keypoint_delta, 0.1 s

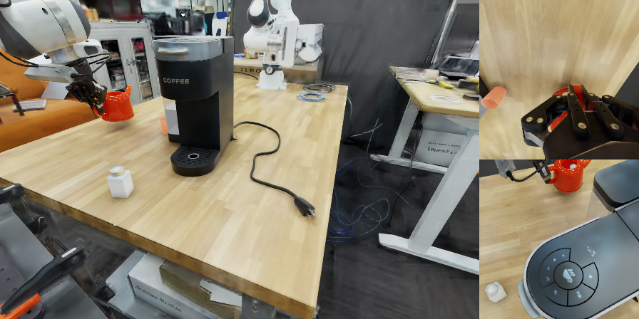R -460 250 750, 6 96 26, -97 -1 25, 15. Camera 337, 1 50 87, 100 -2 0

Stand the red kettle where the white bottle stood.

R497532508486501502515501495
